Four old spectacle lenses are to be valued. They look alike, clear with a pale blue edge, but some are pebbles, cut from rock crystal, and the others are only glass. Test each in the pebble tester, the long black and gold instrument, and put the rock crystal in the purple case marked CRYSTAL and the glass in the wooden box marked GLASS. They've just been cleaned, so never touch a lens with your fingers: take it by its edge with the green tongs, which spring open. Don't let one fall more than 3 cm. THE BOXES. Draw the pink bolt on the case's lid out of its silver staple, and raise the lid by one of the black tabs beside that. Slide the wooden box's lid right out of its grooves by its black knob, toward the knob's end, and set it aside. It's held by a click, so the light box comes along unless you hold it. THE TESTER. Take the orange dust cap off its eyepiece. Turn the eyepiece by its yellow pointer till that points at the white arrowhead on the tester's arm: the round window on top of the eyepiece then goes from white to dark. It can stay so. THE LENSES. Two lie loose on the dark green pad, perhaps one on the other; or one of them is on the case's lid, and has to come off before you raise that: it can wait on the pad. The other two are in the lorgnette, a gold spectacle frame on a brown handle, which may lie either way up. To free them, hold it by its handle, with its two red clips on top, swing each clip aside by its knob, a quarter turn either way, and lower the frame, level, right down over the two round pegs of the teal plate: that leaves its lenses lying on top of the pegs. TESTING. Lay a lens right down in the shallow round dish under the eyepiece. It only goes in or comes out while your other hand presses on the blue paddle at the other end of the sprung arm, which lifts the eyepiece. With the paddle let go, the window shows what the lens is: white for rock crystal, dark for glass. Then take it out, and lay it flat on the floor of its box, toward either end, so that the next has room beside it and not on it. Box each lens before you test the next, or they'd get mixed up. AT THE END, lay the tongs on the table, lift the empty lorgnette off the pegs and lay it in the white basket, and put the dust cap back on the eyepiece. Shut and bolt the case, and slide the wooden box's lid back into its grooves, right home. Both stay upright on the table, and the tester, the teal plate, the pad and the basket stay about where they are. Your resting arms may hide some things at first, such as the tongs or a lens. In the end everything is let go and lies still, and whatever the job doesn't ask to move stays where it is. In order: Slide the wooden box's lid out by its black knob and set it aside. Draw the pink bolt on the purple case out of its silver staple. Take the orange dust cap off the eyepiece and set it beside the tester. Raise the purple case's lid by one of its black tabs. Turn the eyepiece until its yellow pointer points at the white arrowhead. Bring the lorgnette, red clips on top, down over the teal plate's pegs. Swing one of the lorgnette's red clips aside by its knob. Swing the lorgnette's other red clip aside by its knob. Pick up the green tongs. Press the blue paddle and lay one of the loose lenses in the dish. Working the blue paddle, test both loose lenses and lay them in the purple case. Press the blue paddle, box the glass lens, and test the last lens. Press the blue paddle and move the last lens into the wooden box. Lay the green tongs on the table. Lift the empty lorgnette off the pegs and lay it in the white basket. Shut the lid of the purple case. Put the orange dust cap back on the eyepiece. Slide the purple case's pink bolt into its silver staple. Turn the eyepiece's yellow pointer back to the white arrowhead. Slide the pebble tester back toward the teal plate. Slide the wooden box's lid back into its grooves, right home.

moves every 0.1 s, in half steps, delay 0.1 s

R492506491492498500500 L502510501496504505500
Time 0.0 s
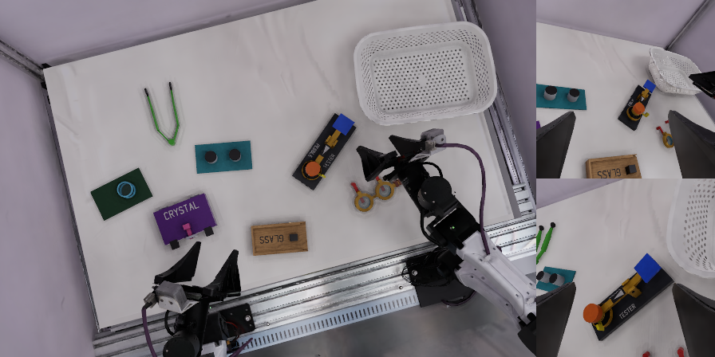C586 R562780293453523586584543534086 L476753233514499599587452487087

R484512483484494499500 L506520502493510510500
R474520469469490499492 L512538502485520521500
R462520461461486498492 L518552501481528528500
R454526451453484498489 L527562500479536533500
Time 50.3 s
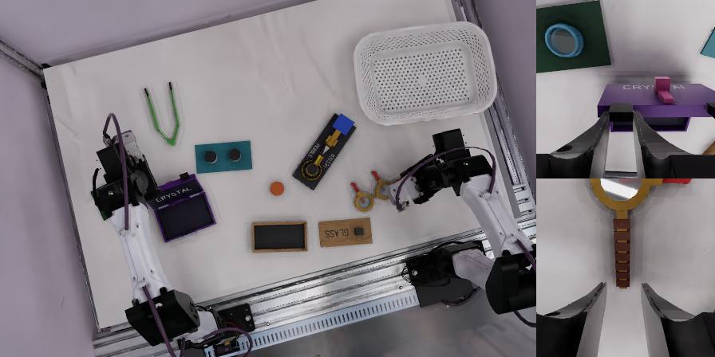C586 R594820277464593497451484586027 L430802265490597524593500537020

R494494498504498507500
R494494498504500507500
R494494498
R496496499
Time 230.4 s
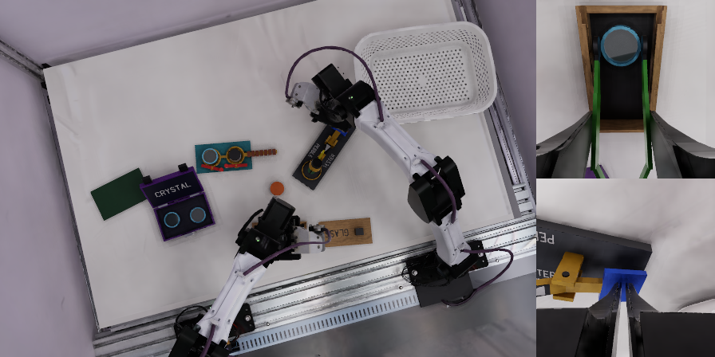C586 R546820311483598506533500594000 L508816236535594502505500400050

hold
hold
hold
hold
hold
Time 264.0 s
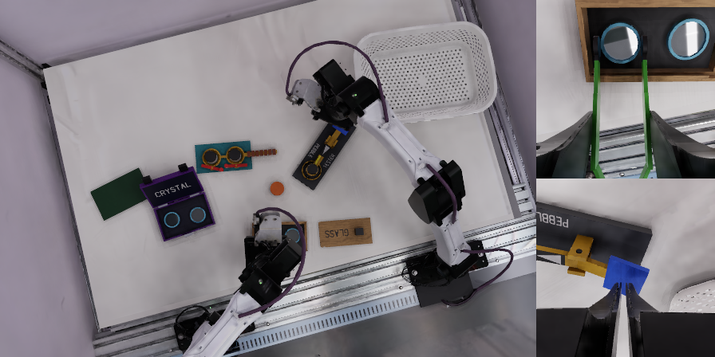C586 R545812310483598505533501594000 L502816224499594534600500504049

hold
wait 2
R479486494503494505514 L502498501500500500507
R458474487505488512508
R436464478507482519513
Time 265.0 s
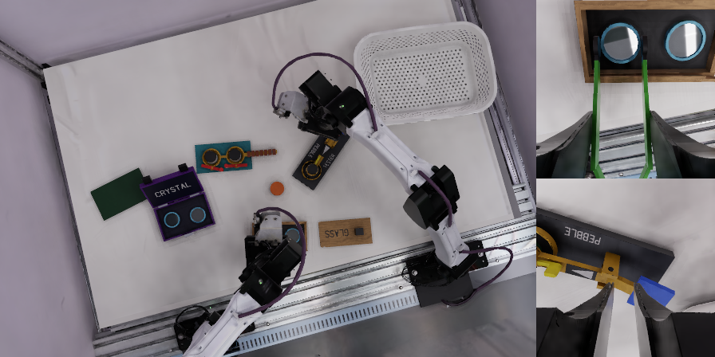C586 R534812303477597503522502597016 L503815224499594535600500504050

R393444480512474537507
R390454477511474539516 L498502499500500500508
R388464476509474538515
R390474477509474538511
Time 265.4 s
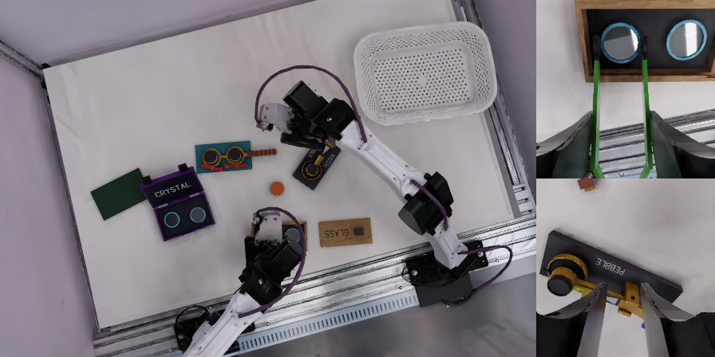C586 R523810299467594502512502599032 L502815224499594534600500504050

R392490477507474538500
R396506479506476535500
R404520479503478532500
R427522486501482525500
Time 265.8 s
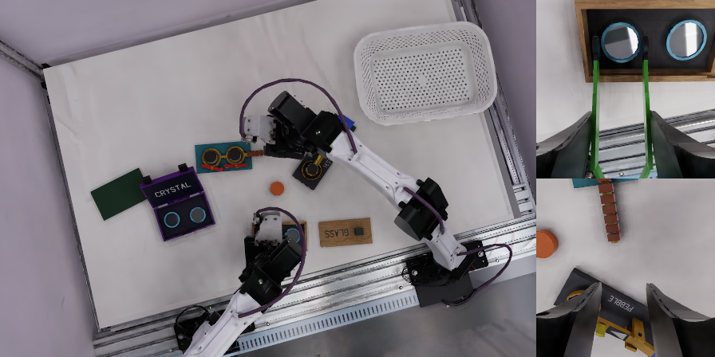C586 R509809295454589501501499600037 L502815224499594534600500504051

R436530489500484521500
R446536492500486519500
R449540489499488516500
R454538492499488516500
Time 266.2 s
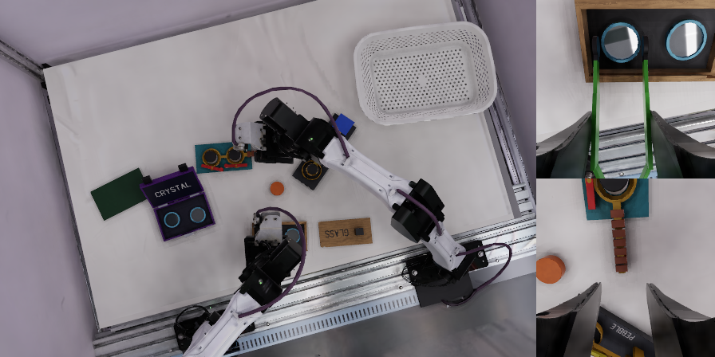C586 R502812293447585499496498600037 L502815224499594534600500504051

R454530492500488515500
R461522492500490513500
R466520494498492512500 L500500500500500500509
R471520493498492512500
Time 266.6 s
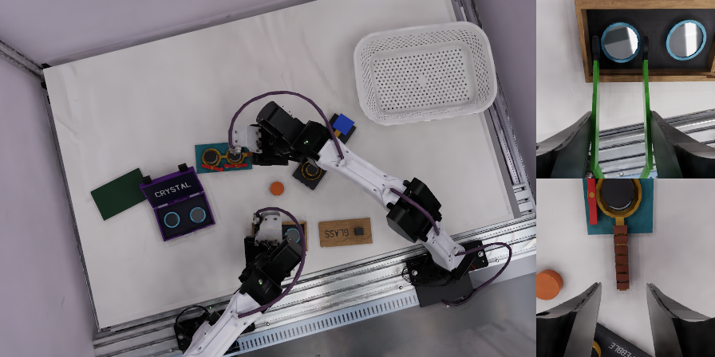C586 R498815292444583499493497600037 L503815224499594535600500504051

R471524493498492512500 L500502500
R471526493497492510500
R471520493499492510500
R473516494497492510500
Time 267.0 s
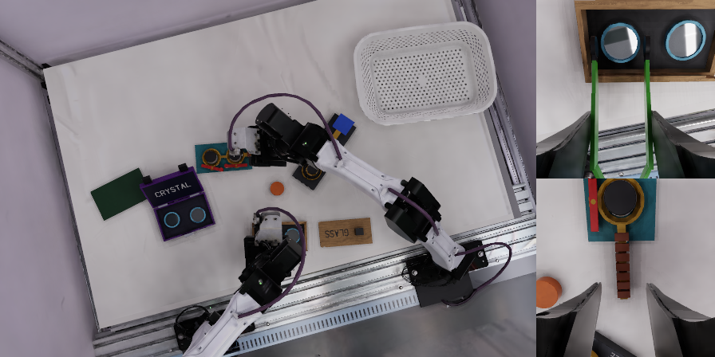C586 R497817292442582498492497600037 L503815224499594535600499504052

R478512495498494508500
R480510496498494508500
R482512497498494506500
R482512497498494506500
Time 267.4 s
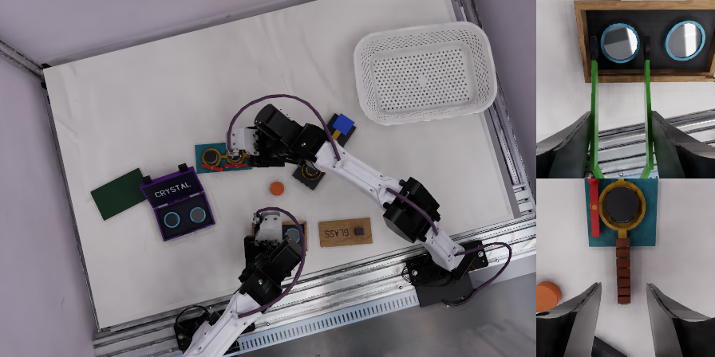C586 R496817291441581498492497600037 L503815224499594535600499504052

R487512496499494504500
R490506497
R492496500
R496490501
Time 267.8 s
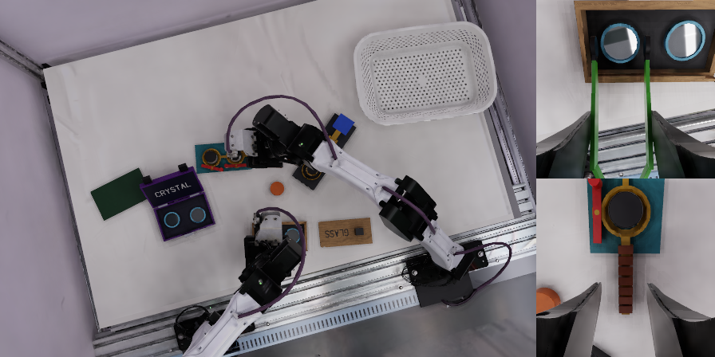C586 R494820291440580495489498599037 L503815225499594535600499504052

R498492501
R499492502
R499492502
R499492502
R499494502
R499494502
R499494502
R499494502
R499494502
R499494502
R499494502
R499494502
R499496502
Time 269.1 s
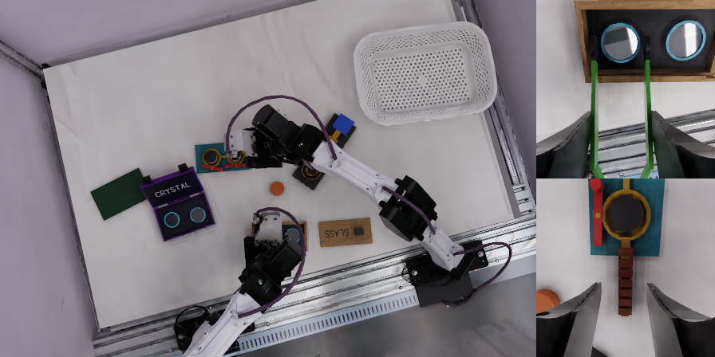C586 R494820291440580495489498599037 L503815224499594535600499504052

R500496500
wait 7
L501488502506500495500
L503476503511500491500
L505472506512500489500
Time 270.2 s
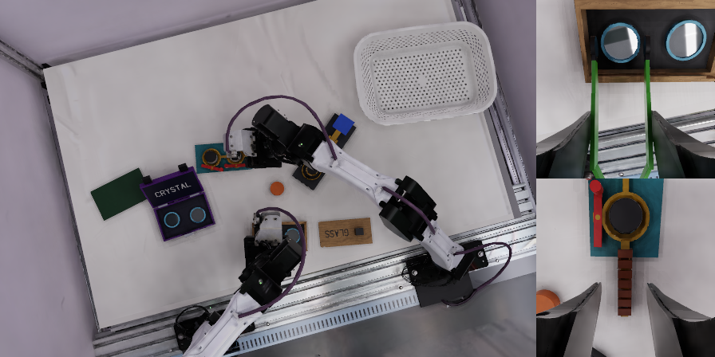C586 R493819291439579495488497599037 L503815224499594535600499504052

L505470506512500489500
L499462504514498488500
L492452498517498486500
L469444493521488492500
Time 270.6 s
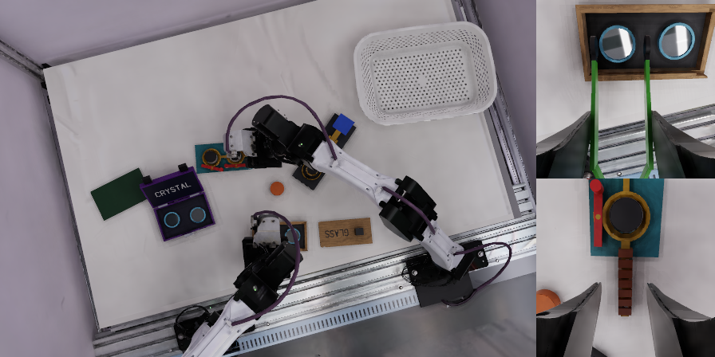C586 R494819291440580495488497599037 L503810225505591541600493504052

L444446485521478498500
L417458479519464508500
L400470478517454513500
L417482483510462514500
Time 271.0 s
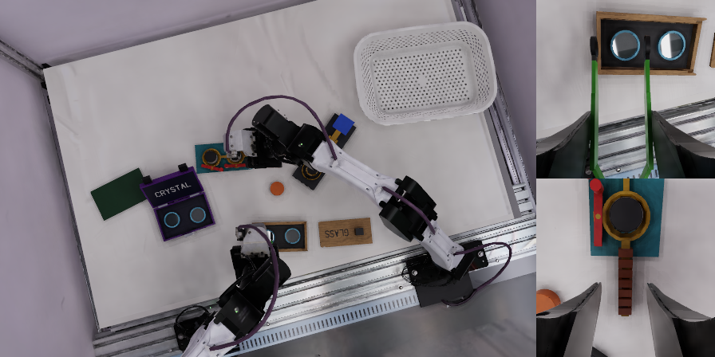C586 R494819291440580495489497599037 L498803223504586551599488511052

L415488484510458516500
L413492484512454516500
L405494481514446517500
L399494482514440515500
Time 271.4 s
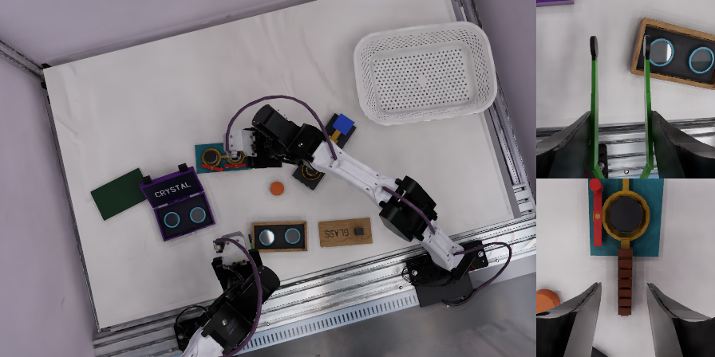C586 R494819291440580495489497599037 L486801221489582556595492531052

L401496482514438517500
L403500483511438518500
L407504482511440518500
L410506481511438518500
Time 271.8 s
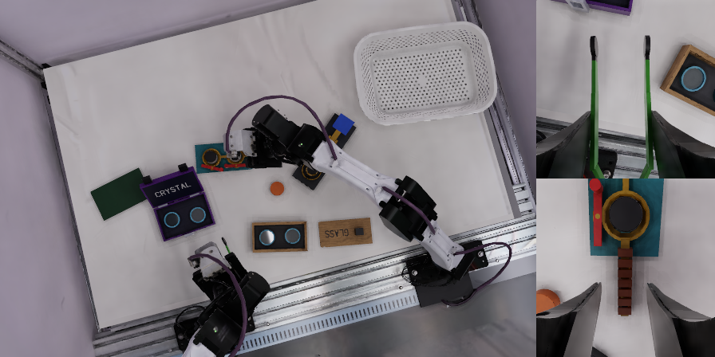C586 R494819291440580495489497599037 L475801219470578554583493555052

L412508481511438518500
L414510480511440520500
L414514480510440522500
L416516481508440521500
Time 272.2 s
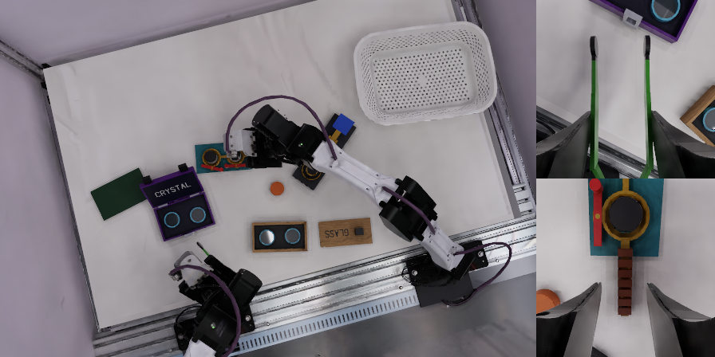C586 R494819291440580495489497599037 L465804217452575546564494577052

L416520481508442523500
L418522481508442523500
L420530482507446525500
L421534484509446526500
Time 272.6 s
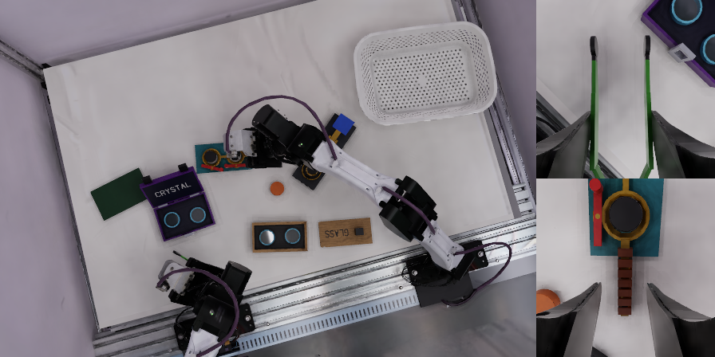C586 R494819291440580495489497599037 L455809213437571531542498591052

L426538488509452524500
L435536493509458524500
L448528501510468522500
L458522506511478520500
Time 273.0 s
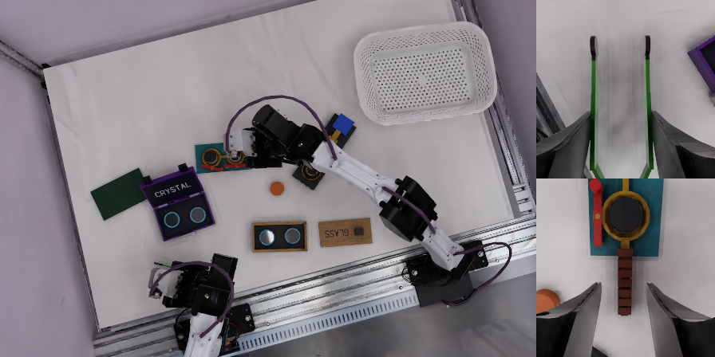C586 R494819291440580495489497599037 L445818210425565511517502599052

L469518507510486516500
L473514506509490513500
L475510505507492512500
L479506502504494514500
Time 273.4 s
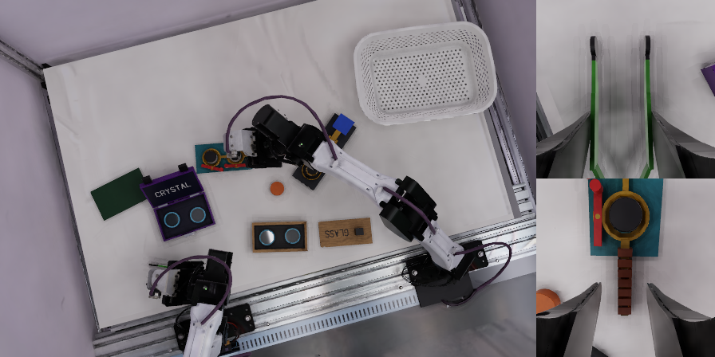C586 R494819291440580495489497599037 L443823210423563508510500599052

L481504500502496513500
L484504499500498513500
L484504499501498511500
L484506497501498511500
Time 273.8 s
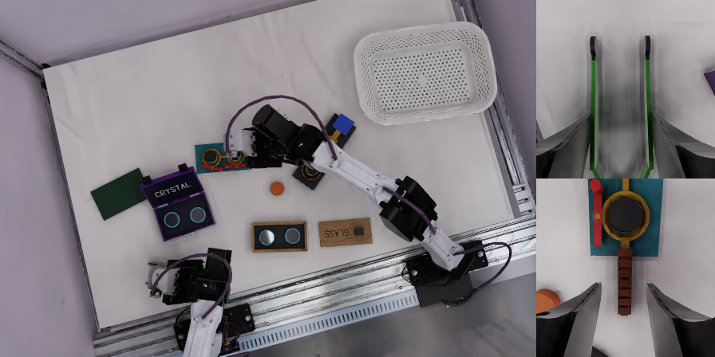C586 R494819291440580495489497599037 L442826211422562508509499600052

L485500495501498511500
L487498496500498508500
L490498493498498508500
L490498493496498505500
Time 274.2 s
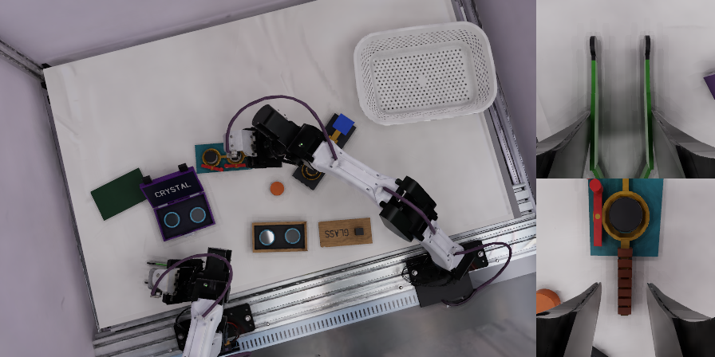C586 R494819291440580495489497599037 L442826211421560508509498600052

L490498491496498505500
L492498491496498505500
L492498491
L492498491
L494498492
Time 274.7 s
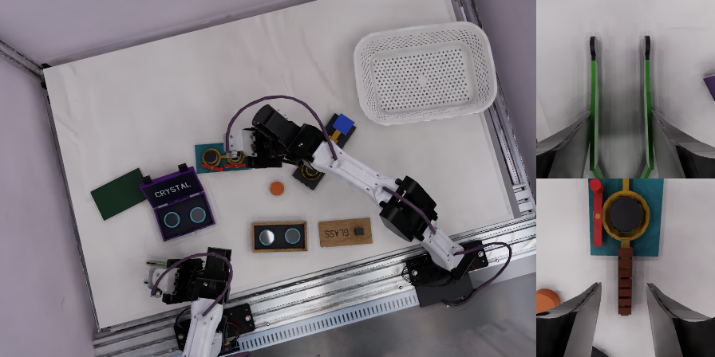C586 R494819291440580495489497599037 L441826211420560508509498600052

L494498492
R499512502 L494498492499498504528
R499524502498502499500 L494498492497498503528
R499536504497502497500 L495498494498500501519
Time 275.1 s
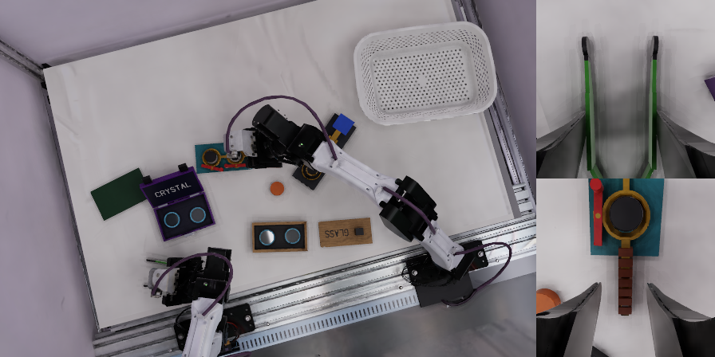C586 R494820291440580495489498599037 L441826210420559508509499600070

R494542506 L496496499
R491540508 L500486508510500501500
R492544506 L499478516519502500500
R494550505 L499474523525500499500
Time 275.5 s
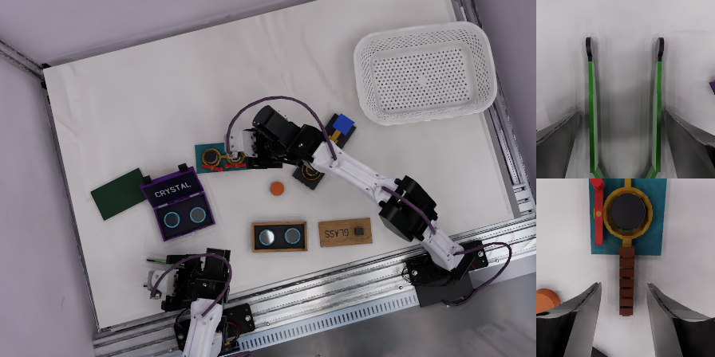C586 R494820290440580495489497599037 L441826210420559508507497600079

R497554503495500496500 L501474523525502499500
R496550505495502494500 L500482515516502501500
R496548505495502494500 L500484513515502500500
R495546503 L500484513515502500500
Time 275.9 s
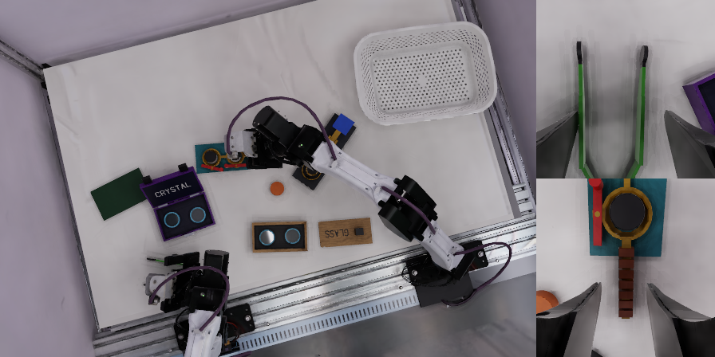C586 R494821290440580495489497599037 L441822213420558515507484598079

R494542505 L500482513515502500500
R494540505 L500482513515502500500
R494534505 L501488511510502501500
R494520505 L500492506513502500500
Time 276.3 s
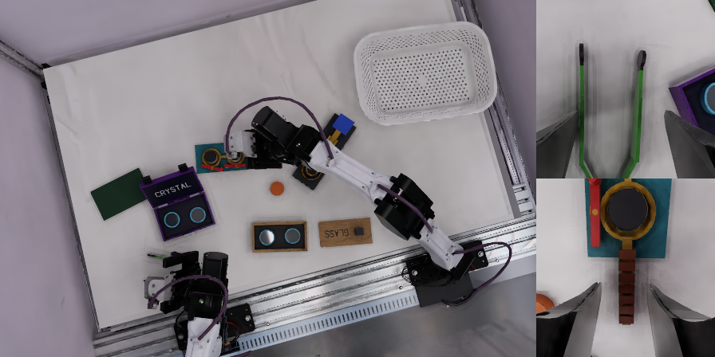C586 R494827290443582493489500599037 L441820215420557520507475596079

R492500506 L499496502517502499500
R493492504 L501496502515502500500
R497496503 L501494504511502499500
L501496504
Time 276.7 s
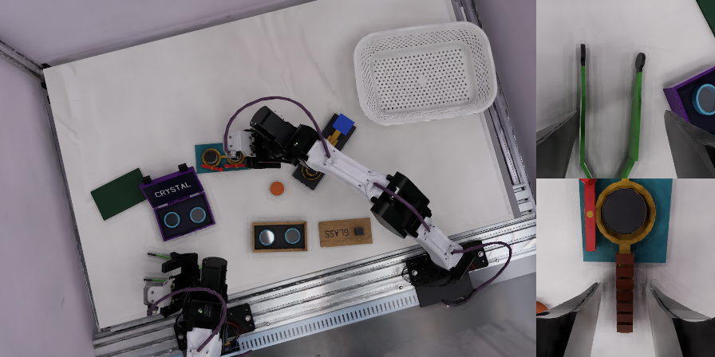C586 R493827291442581494489500599037 L441819215421555525506467594079

L501500504
L501500504
L501500504
L503500505
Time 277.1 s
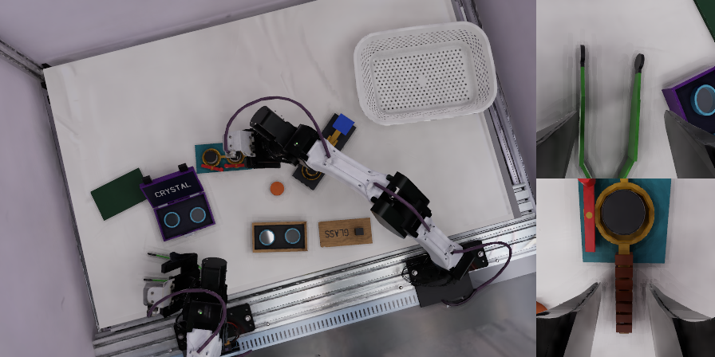C586 R493827291442581494489500599037 L440819215420555525507468594079

L503500505
L503500505
L501500504
L501498502
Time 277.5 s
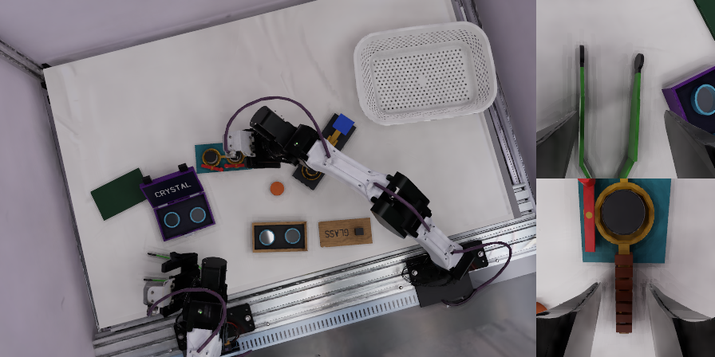C586 R493827291442581494489500599037 L440819215420555525507468595079

hold
hold
R501500498500498500468 L502496501509500499500
R501500498500498500468 L501494502515500498500
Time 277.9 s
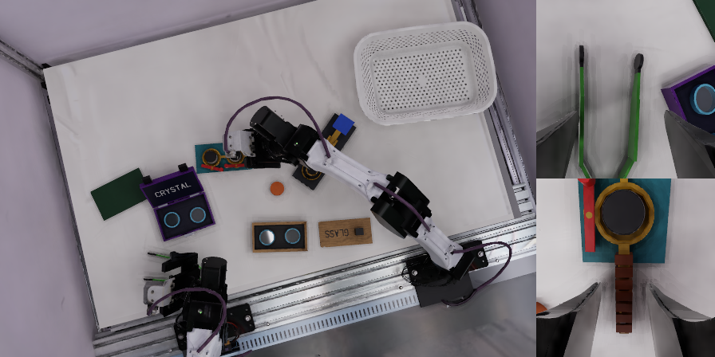C586 R493827291442581494489500599028 L440819215421555525508468594079

R500500500500498500478 L498472512508506494494
R501500498500500500492 L496454520499514491494
R501500498500500500492 L494434534486522490487
R501500498500500500492 L496416553481530486490
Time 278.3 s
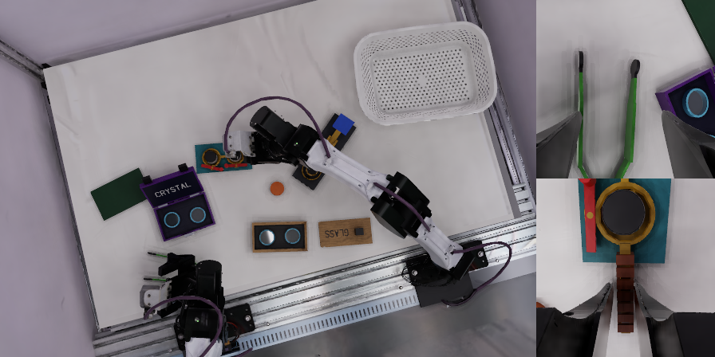C586 R493827291442581494489500599015 L439816215421556527507465593073

L503420559483534487493
R500488500501500502490 L503428564477538485490
R501478498 L505434566476542482490
R501474498 L505440560480536483493
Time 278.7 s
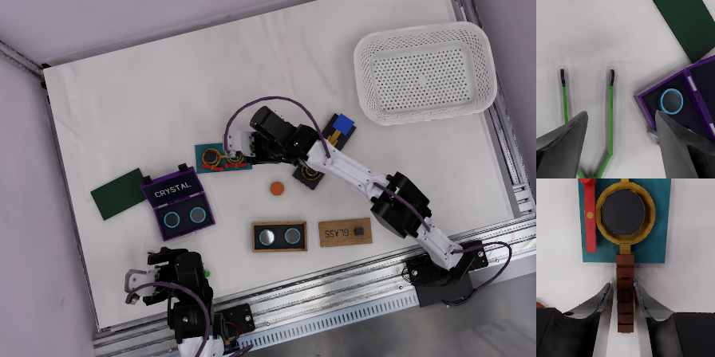C586 R493827291442581494489500599015 L437804222427563528515474595060

R501460498505500506490 L503438566480538483490
R501446498504500507490 L504442568478542483490
R501446498506500508490 L505452554484536485493
R502424501507500511490 L502452563484538483489
